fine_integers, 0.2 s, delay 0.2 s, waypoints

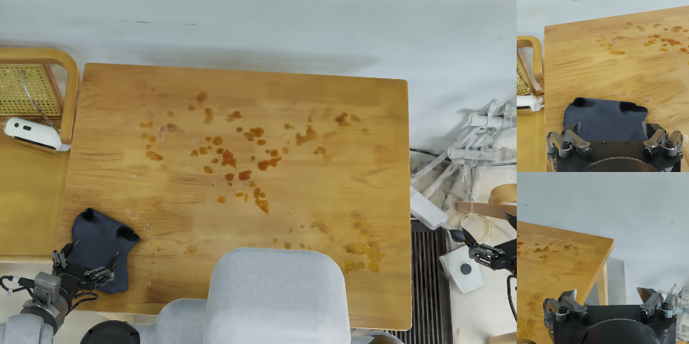R 296 -442 181, 75 32 -58, 38 -92 -1, 88. L 224 341 54, 71 -19 -68, -26 -97 0, 88. Camera -22 -18 1414, 30 2 -95, 5 -100 0
29613,-44233,18126,-25833,-5061,-13354,8780,22423,34107,5404,27657,-3691,12037,8780

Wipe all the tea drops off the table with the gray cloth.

29613,-44233,18126,-25833,-5061,-13354,8780,22012,34586,3399,27681,-3685,12034,8780
